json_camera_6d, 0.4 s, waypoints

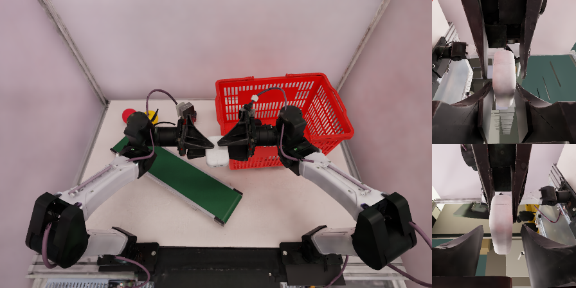R 17 9 639, -100 2 2, 3 56 83, 55. L -17 4 644, 100 -3 -2, -4 -56 -83, 27. Camera 872, -2 -56 -83
{"right": {"position": [0.017, 0.009, 0.639], "rotation": [-0.009, -0.826, 0.564, 0.029, 0.563, 0.826], "gripper": 0.055}, "left": {"position": [-0.017, 0.004, 0.644], "rotation": [-0.014, -0.830, 0.558, -0.036, -0.557, -0.830], "gripper": 0.027}}

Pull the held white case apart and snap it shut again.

{"right": {"position": [0.017, 0.009, 0.639], "rotation": [-0.052, -0.822, 0.568, 0.034, 0.567, 0.823], "gripper": 0.054}, "left": {"position": [-0.017, 0.004, 0.644], "rotation": [-0.014, -0.830, 0.558, -0.036, -0.557, -0.830], "gripper": 0.000}}
